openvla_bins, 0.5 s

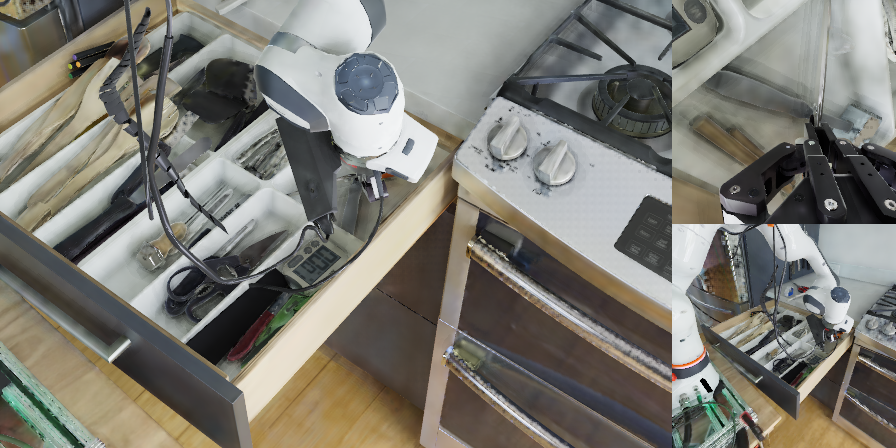R 41 -76 1282, 2 21 98, -30 -93 21, 11. Camera 827, 0 -64 -76

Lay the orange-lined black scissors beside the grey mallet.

128 128 128 128 128 128 0
